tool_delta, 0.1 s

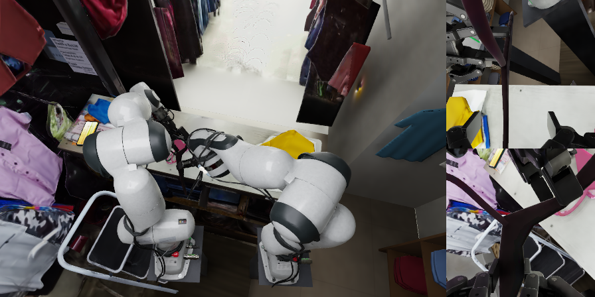R -201 992 475, -74 67 6, 62 64 45, 34. L -201 1010 576, 52 69 -51, -77 63 7, 85. Camera 1184, -1 87 50, 100 1 0

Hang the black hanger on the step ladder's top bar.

R499501501500500501466 L497492503502498499499
